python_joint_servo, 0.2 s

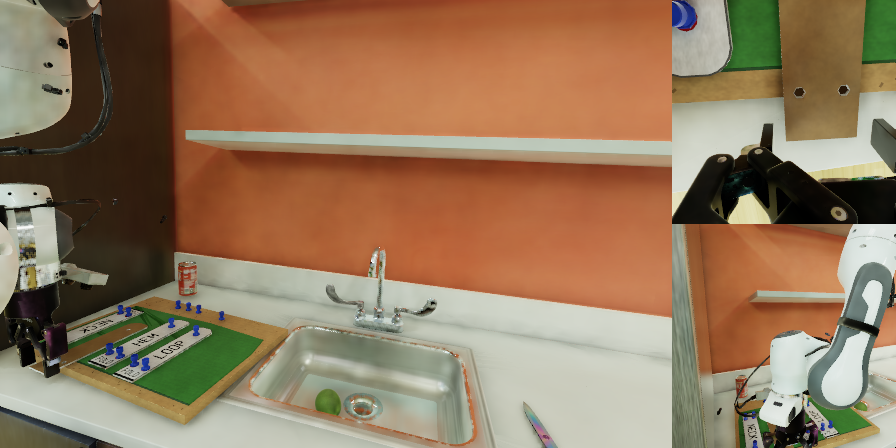R joints 15 17 27 -147 -24 160 -113, 310 316 137, 1 0 -100, -9 -100 0, 70. Camera -78 -368 532, 95 28 -16, 29 -96 5
arm.servo_j([0.255, 0.298, 0.470, -2.561, -0.424, 2.790, -1.973])
arm.gripper.move(0.070)

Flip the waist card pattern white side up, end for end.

arm.servo_j([0.260, 0.316, 0.459, -2.555, -0.437, 2.799, -1.965])
